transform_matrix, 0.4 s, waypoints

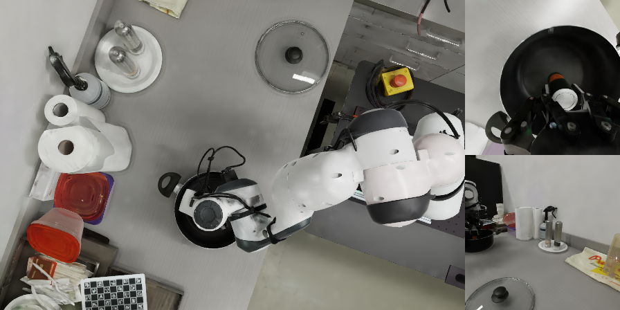R 472 295 114, -3 0 -100, -71 71 2, 42. Camera 461 186 1487, 1 -4 -100, -94 -34 0
matrix: -0.705 -0.709 -0.031 0.472 -0.709 0.705 0.003 0.295 0.020 0.024 -1.000 0.114; gripper: 0.042

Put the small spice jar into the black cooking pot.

matrix: -0.706 -0.709 -0.003 0.479 -0.709 0.706 -0.005 0.300 0.006 -0.002 -1.000 0.079; gripper: 0.002
